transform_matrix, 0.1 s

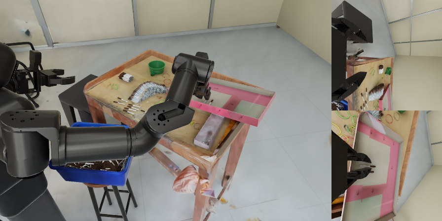R 685 -385 65, 62 -6 -79, 5 -99 11, 18. L 473 226 99, 94 -16 -31, -16 -99 3, 94. Camera -141 -671 695, 66 39 -64, 51 -86 0
right matrix: 0.787 0.046 0.615 0.685 0.104 -0.993 -0.059 -0.385 0.608 0.110 -0.786 0.065; gripper: 0.018
left matrix: 0.308 -0.155 0.939 0.473 -0.021 -0.988 -0.156 0.226 0.951 0.028 -0.308 0.099; gripper: 0.094

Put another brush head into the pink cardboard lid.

right matrix: 0.768 0.191 0.612 0.659 0.213 -0.976 0.038 -0.373 0.604 0.102 -0.790 0.092; gripper: 0.023
